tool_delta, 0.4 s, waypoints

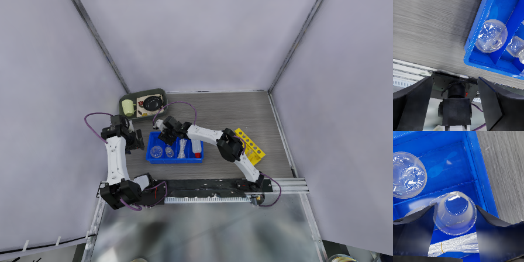R -209 878 447, -67 71 22, 30 0 95, 55. L -356 778 332, -8 96 26, 95 0 30, 67. Camera 966, -2 87 50, 100 3 0

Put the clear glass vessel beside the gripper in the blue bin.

R481501513500497501458 L500500500500500500501
